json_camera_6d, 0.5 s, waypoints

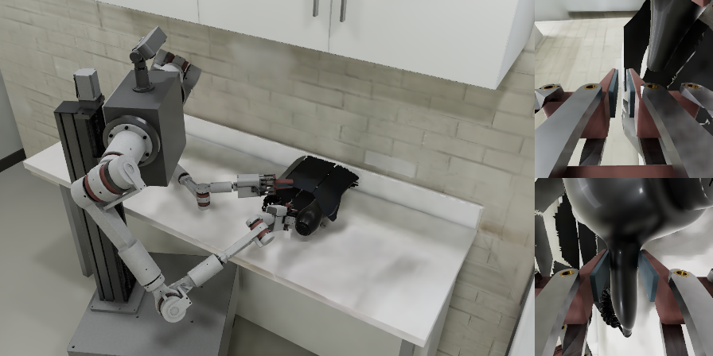R 91 139 1981, 43 2 90, -20 98 8, 32. L 79 21 2006, 100 -5 5, 1 81 59, 9. Camera 1290, 0 -83 -56
{"right": {"position": [0.091, 0.139, 1.981], "rotation": [0.880, 0.211, -0.425, -0.197, 0.977, 0.078], "gripper": 0.032}, "left": {"position": [0.079, 0.021, 2.006], "rotation": [0.075, 0.585, -0.807, 0.011, 0.809, 0.588], "gripper": 0.009}}

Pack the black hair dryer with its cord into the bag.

{"right": {"position": [0.098, 0.122, 1.999], "rotation": [0.813, 0.318, -0.487, -0.291, 0.948, 0.132], "gripper": 0.000}, "left": {"position": [0.079, 0.021, 2.006], "rotation": [0.075, 0.585, -0.808, 0.011, 0.810, 0.587], "gripper": 0.002}}
